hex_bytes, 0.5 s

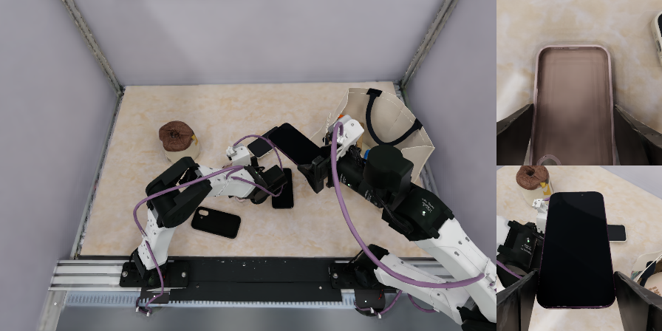R 128 617 365, -63 24 74, 76 1 64, 72. L -70 931 480, -42 51 75, 88 2 48, 75. Camera 955, -3 87 49, 100 4 0

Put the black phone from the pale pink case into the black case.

8008008008008008004CF79B80F81D7F57FE8024D1
